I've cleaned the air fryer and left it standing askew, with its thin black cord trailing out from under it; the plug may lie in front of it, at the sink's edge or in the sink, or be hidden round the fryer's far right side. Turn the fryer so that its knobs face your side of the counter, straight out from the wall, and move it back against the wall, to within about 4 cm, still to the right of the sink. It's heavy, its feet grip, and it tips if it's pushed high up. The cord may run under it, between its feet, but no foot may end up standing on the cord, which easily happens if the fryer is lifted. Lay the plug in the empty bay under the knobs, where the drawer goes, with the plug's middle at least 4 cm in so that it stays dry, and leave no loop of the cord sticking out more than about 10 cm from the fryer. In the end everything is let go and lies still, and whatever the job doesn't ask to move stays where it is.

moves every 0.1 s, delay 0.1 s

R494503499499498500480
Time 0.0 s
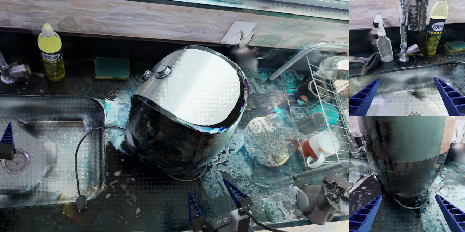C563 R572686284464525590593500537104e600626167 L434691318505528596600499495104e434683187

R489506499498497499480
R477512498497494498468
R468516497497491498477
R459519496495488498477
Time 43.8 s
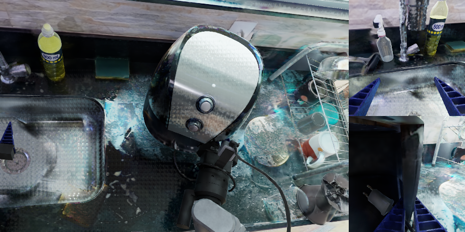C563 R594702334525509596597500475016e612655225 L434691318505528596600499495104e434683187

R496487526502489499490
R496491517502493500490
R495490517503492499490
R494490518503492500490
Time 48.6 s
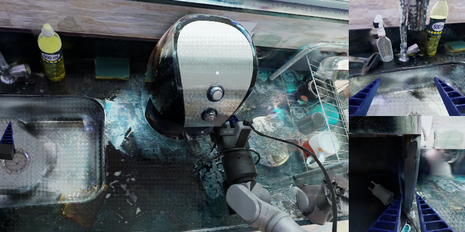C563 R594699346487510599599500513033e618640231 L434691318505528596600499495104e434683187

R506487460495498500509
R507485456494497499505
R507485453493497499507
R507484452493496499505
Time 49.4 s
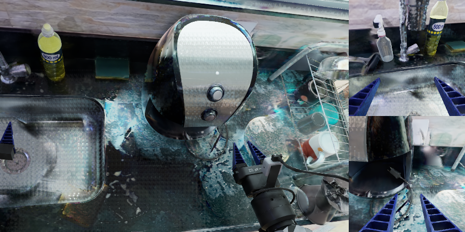C563 R601687314480526594598500521045e622603230 L434691318505528596600499495104e434683187

R501498490
R500500496
hold
hold
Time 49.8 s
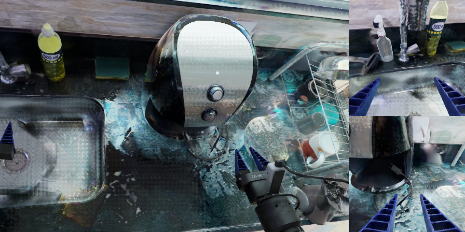C563 R601687312479527594598500521045e620599232 L434691318505528596600499495104e434683187

hold
hold
hold
hold
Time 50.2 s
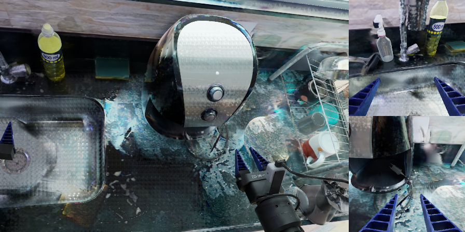C563 R601687311479527594598500521045e620599232 L434691318505528596600499495104e434683187

hold
hold
hold
hold
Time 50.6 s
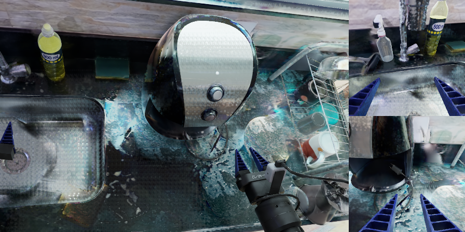C563 R601687311479527594598500521045e620599232 L434691318505528596600499495104e434683187

hold
hold
hold
hold
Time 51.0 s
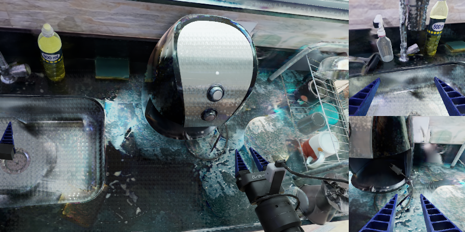C563 R601687311479527594598500521045e620599232 L434691318505528596600499495104e434683187

done
